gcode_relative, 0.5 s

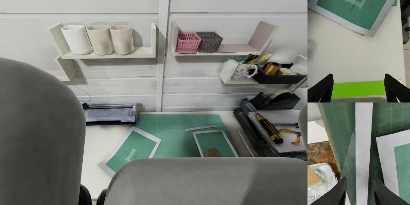R 153 -258 22, -1 0 -100, 98 -17 0, 29. L 298 428 270, -2 -54 -84, -100 2 1, 60. Base. Camera 62 60 656, 70 -1 -71, -1 -100 0

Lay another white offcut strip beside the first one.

T1 G91 G1 X0.7 Y1.0 Z-4.9 A0.0 B0.0 C0.0 S30.8
T2 G91 G1 X0.0 Y0.0 Z0.0 A0.0 B0.0 C0.0 S60.3
